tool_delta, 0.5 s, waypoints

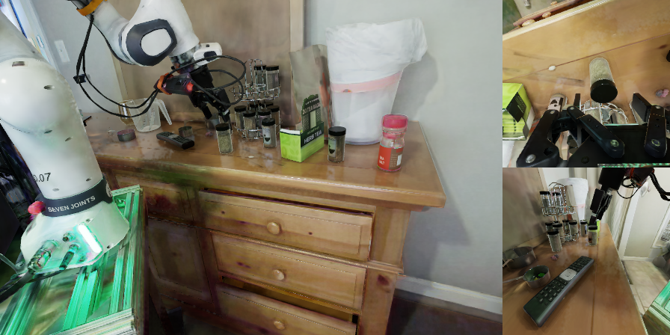R -124 224 801, 23 94 27, -76 0 65, 75. Camera 341, -4 45 89, 100 9 0

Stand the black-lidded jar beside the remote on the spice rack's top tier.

R501500567500502500501
